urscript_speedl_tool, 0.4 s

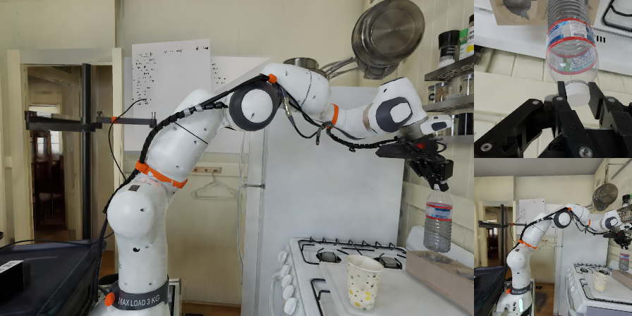R 609 109 741, 50 86 2, -9 2 100, 27. Camera 476, 0 7 100, 100 -4 0

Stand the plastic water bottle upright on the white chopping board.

speedl(in_tool([0.001, 0.000, 0.000, 0.01, 0.00, 0.00]), a=5)
rq_move(255)
